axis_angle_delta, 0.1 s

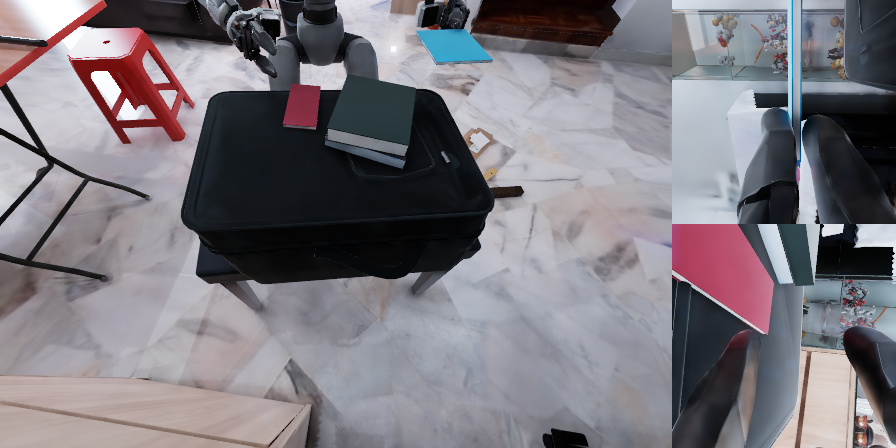R 262 -129 779, 80 54 -27, 21 16 96, 46. L 236 275 812, 96 -27 5, 5 -1 -100, 5. Camera 855 -59 1089, -51 7 -86, 11 99 1

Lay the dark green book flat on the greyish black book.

right position: -2.6 -2.5 2.3; rotation: 0.62 -0.61 -0.49 4.8; gripper: 4.6
left position: 0.0 0.0 0.0; gripper: 0.0
